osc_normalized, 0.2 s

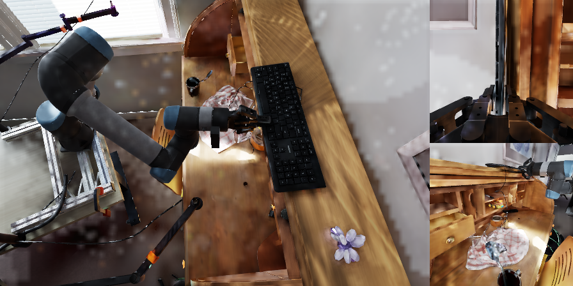R 802 -221 426, 99 -14 2, 2 -1 -100, 15. Camera 624 -592 1030, 4 46 -89, 100 -8 0

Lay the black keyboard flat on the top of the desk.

[0.002, 0.002, -0.002, 0.000, 0.000, 0.000, 0.16]
